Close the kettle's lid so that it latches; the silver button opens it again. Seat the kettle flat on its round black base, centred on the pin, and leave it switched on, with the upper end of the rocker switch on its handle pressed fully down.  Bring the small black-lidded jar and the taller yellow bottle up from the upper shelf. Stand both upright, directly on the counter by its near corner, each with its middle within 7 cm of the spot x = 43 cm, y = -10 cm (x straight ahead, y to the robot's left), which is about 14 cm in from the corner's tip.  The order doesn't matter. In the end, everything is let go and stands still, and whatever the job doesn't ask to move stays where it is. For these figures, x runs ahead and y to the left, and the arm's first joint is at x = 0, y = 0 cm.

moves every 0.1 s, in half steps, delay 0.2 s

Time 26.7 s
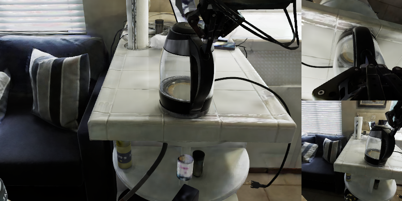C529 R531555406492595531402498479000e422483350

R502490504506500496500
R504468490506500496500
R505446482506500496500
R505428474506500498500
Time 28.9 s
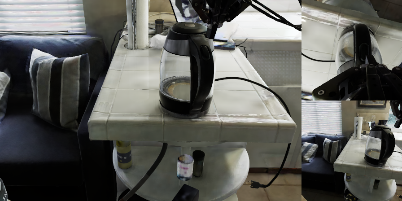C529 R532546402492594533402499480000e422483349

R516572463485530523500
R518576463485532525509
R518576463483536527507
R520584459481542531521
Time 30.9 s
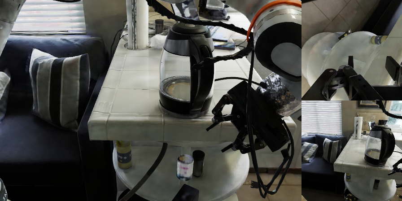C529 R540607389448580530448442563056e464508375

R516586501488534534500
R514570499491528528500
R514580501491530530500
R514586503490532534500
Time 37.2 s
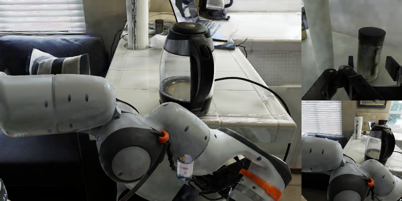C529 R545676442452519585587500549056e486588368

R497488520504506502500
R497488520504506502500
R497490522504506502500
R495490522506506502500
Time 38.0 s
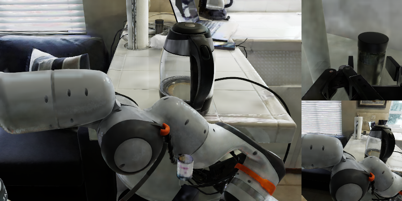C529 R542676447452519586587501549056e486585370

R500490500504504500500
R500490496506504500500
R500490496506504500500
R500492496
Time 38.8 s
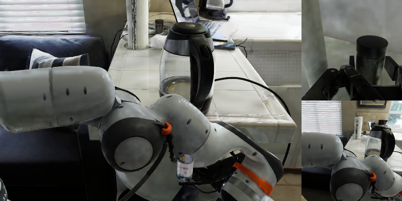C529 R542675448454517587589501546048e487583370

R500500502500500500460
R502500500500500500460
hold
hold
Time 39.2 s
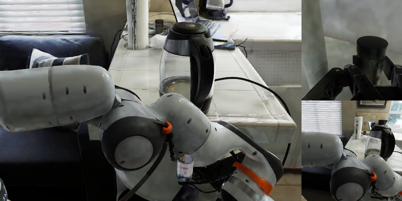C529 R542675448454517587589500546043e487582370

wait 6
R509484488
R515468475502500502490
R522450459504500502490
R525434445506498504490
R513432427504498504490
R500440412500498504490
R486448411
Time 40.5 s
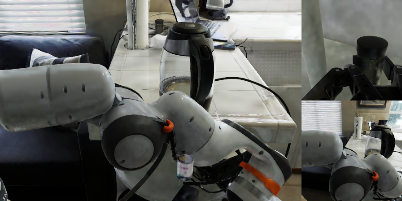C529 R546670443456517588589498545043e488579368

R464452414498496504490
R444452419
R429452423
R439458443
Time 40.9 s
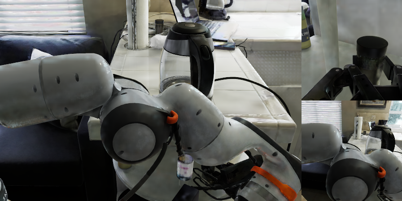C529 R548664431456518588589500545043e490571364

R434452445
R433448441
R425444435
R438452447
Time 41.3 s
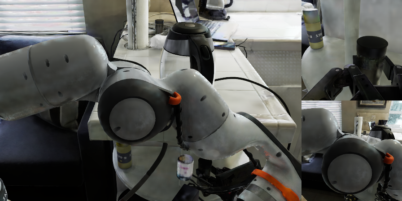C529 R541660421455519587589500546043e490561362

R429436437502502502490
R415420428e477380479
R401398421
R395376423502502500490
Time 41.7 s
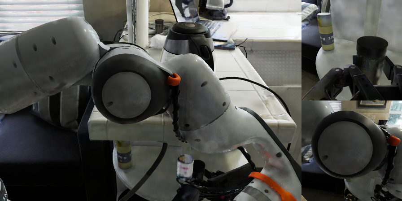C529 R534656412454519587589501546043e489550361

R420396448
R424386463
R421376472502502500490
R417360478
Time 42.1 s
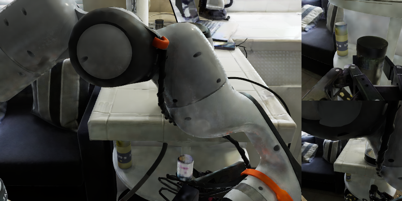C529 R523643401455520587589501546043e485533358

R417346480502502500490
R420334488
R424330495502504498490
R426330507
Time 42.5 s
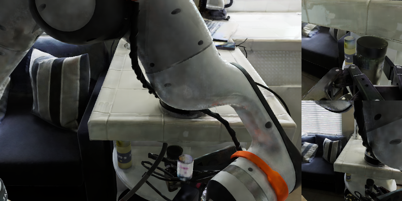C529 R514626397456519588589501545043e476517356

R425334517502506504490
R420344540500508504490
R417356560500510504490
R422388577500510504490
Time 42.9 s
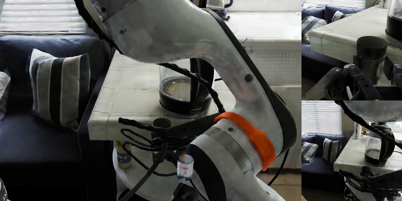C529 R505604397458518589590498543043e460500354

R432418585498512504490
R444440590498514504490
R463462566498512504490
R469472569498514502490
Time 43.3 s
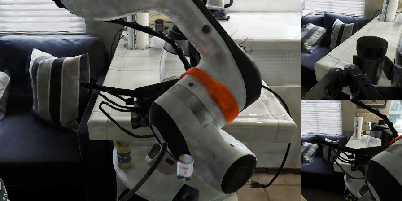C529 R494588407460517590591499541043e442489353

R473478573498514502490
R472480585498516502490
R477482569498512504490
R477482573498512504490
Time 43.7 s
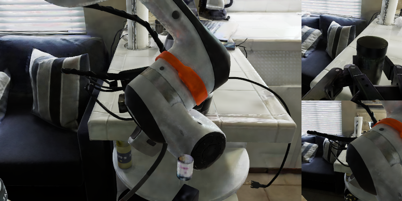C529 R489586417464517592593499537043e433486353

R478484577500514502490
R478486587500514502490
R481486569498512502490
R479488571498510502490
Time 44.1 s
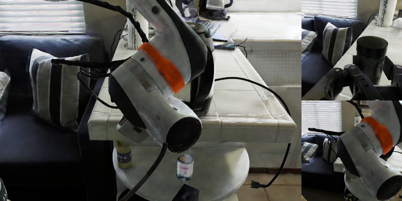C529 R484585428468517593594499533043e427484353

R481488575498512504490
R480490583500514504490
R483490569500512504490
R485502559500510502490
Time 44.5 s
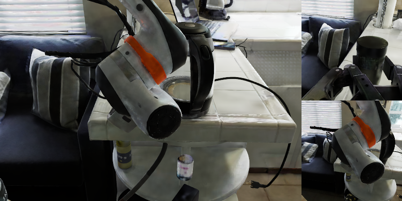C529 R480586439472517594596499529043e423483354

R492510548500508502490
R498514542500508500490
R500514534500506500490
R507518524
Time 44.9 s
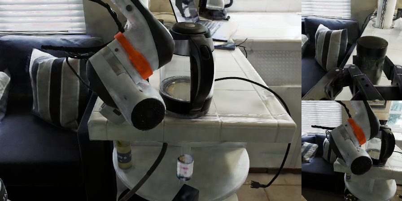C529 R476588447474518595597501526043e422483356

R511520519
R513520515
R515516513
R515516515
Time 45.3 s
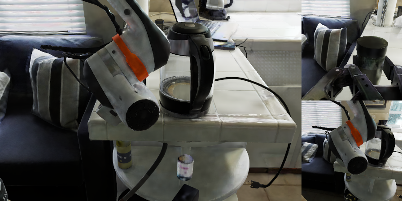C529 R474590449475518595597501525043e422483357

R515514515
R515514515
R517514515
R517508515
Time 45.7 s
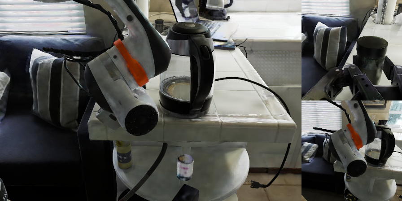C529 R474593449476519595597501525043e425484358

R517502517
R519498517
R519494517
R519494517
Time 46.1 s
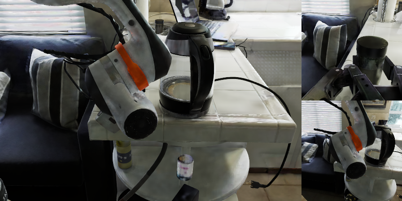C529 R474595448476519595597501525043e426484359

R519494517
R515496515
R509498512
R504500506
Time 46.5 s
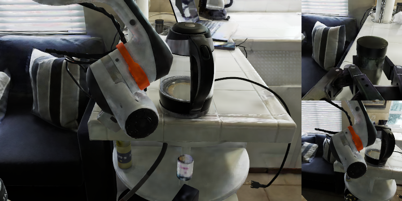C529 R475595449477518595597501524043e427484359

hold
hold
R498496498
R498496498
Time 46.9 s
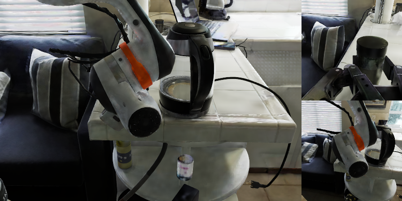C529 R476595451476518595597500524043e428485360

R498496498
R498496498
R498496498
R498496498
R498496498
hold
R498498498502502500521
R500498498500502500521
R498498498500500500521
R498500496500500500514
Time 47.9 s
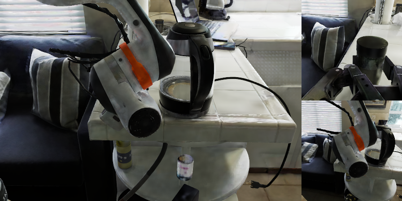C529 R476595451477517596597500524046e428485360

R498502496500500500505
R498502496
R498502496
R498502496
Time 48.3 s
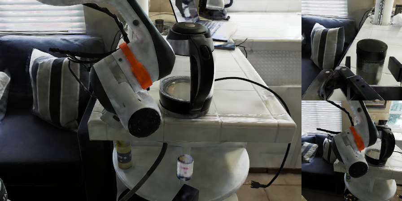C529 R476594451477517596597500524063e428485360

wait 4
R507500470
R515500443
R518500417498500500505
R520500403498500500505
R516500411
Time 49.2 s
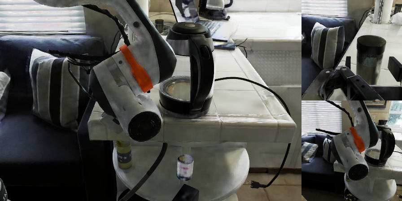C529 R477595446477517596597500523064e428484359

R510502412496498498511
R504506412494498496511
R502508410492498496508
R500510406490498496509
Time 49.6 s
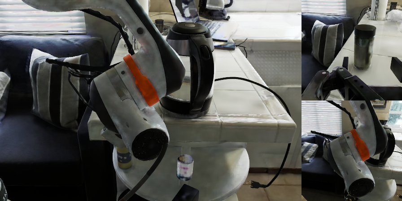C529 R480595432478518596597500522075e427484355

R500510404490500496508
R500512404488500495508
R502526410488500495500
R502540416488498495500
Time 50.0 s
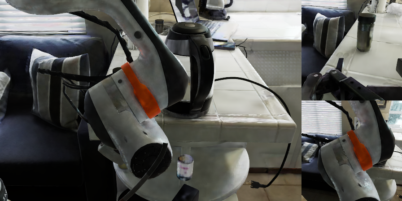C529 R481597418479523595598499522086e426484351

R501552424488496497500
R503574442490496500500
R506594456490494502500
R508610466490494504500
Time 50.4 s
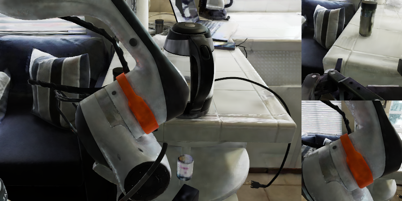C529 R481601405480528594598497521088e426484349

R511624480490492506500
R516630491492492506500
R520630499492492506500
R521630515494492504500
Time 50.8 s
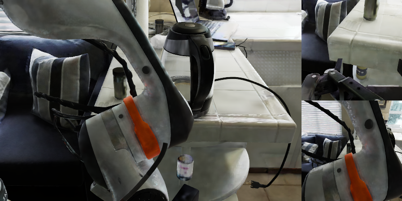C529 R480612401479530593598499522088e436487351

R523628529496492504500
R522626537498492504500
R524620549500490504500
R523616557502490504500
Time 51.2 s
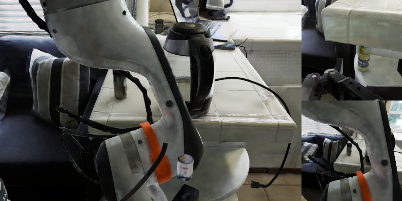C529 R481626403477530593597501523088e452495355

R523610565504490502500
R523602575508490502500
R520594581510490502500
R520588585512490503500
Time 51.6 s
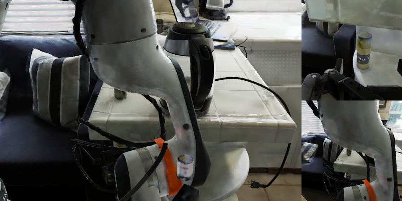C529 R483639410475528593597501526088e465505360

R516586589512494503500
R510586591512498503500e558602553
R506586590512500503500
R492586586512504503500
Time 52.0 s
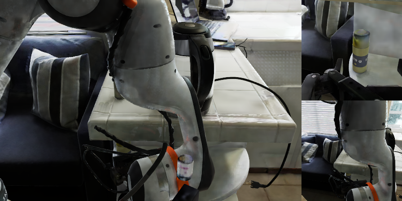C529 R486648421473523593596500528088e474516365

R486584577512506503500
R481576567510510502500
R481568555508510502500
R486554539506506502500
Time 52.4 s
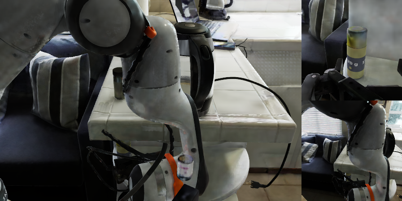C529 R485657433476517595597499525088e480527370

R486546533506506502500
R489538530504506502500
R487536527504508502500
R485534525504508502500
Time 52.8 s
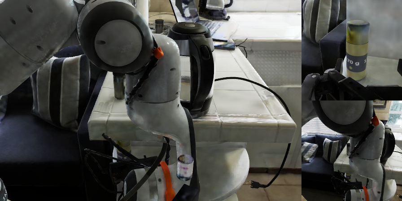C529 R483662438480514597598499520088e482533372

R483532523504506502500
R483532521502506502500
R483530521502506502500
R485528519502506502500
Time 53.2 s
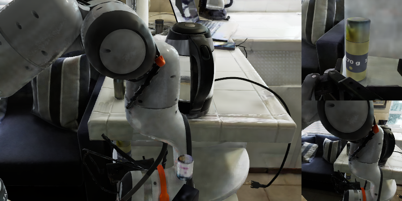C529 R482665440484513598599499516088e483536373

R487524515
R487522511
R492518510
R492516510
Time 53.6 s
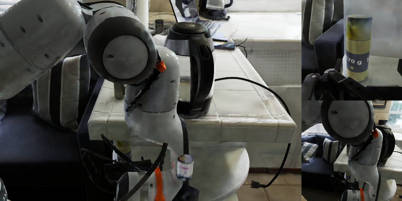C529 R481666441486512598599499514088e484538373

R494516510
R492516510
R494514508
R496512506
R498510504
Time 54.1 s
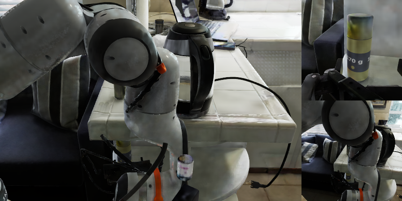C529 R480667442487512598599500513088e484539373

R502504502
hold
hold
hold
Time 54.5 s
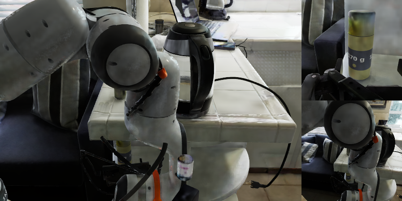C529 R480669443487511598599500513088e485541374

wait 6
R487510513502506500500
R479522527504514500500
R472528541504516502500
R468534549504514502500
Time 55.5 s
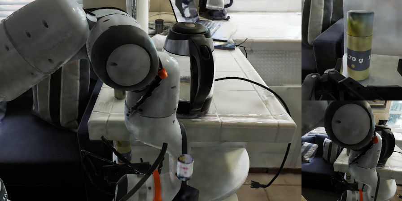C529 R480669444488511599599500512088e485542374

R476528551504510500500
R486520551
R494516554
R497514556
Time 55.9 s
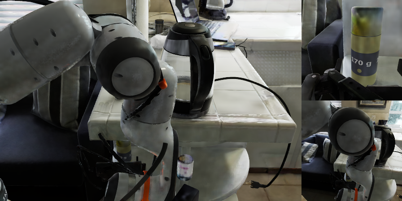C529 R476672450495509600600501505088e485546376

R497514558
R495518558
R494520542494496500500
R495522526494498500500
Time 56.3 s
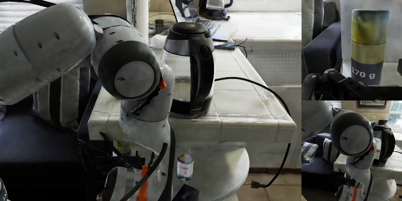C529 R476671458497506600600500503088e485547378

R497522512494498502500
R500522504
R500522502494500502460
R500520502496500502460
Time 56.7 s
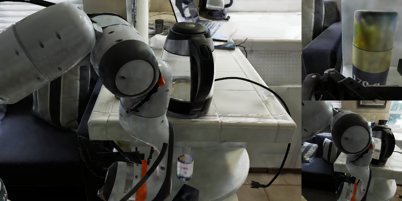C529 R475671462496507600600499504088e484547380

R500516504496500502460
R500512504498498502460
R500506504498498502460
R502502502500500502460
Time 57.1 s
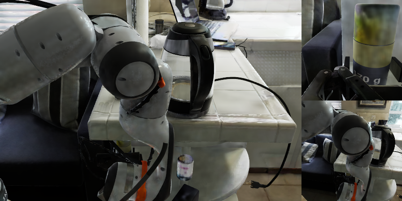C529 R475673462496509600600500504062e484548381

R502500500500500500460
R500502500500500500460
R500502500500500500460
hold
